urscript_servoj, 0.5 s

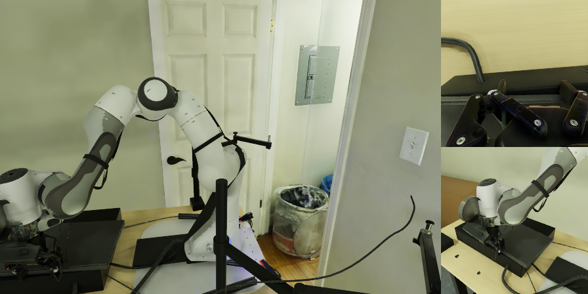R joints 145 37 50 -115 -42 134 136, -137 591 2, 1 4 -100, 9 100 4, 83. Camera -817 159 643, 92 -16 -35, -17 -98 0
servoj([2.5372, 0.6441, 0.8761, -2.0038, -0.7375, 2.3429, 2.3721])
rq_move(0)

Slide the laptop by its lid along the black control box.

servoj([2.5309, 0.6400, 0.8801, -2.0060, -0.7391, 2.3422, 2.3646])
